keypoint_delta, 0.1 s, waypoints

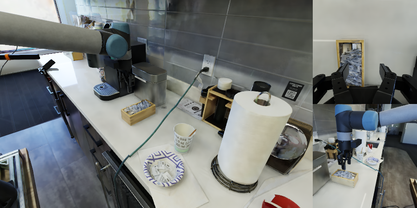R -151 374 748, 0 100 0, -67 0 74, 59. Camera 552, 1 53 85, 100 -2 0

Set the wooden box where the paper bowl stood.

R481463481518499479484501518
